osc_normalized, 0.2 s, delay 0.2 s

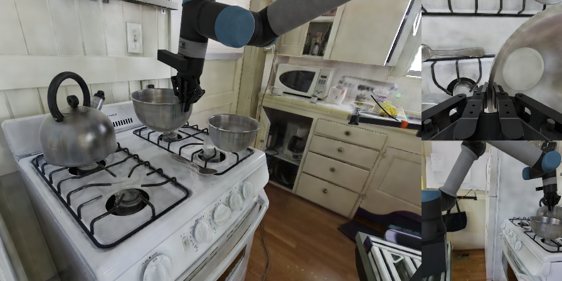R 706 -181 165, 19 -10 -98, 92 -33 21, 7. Camera 406 381 340, 31 -86 -41, -93 -37 6

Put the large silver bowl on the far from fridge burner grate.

[0.035, -0.066, -0.008, 0.003, -0.008, -0.014, 1.00]
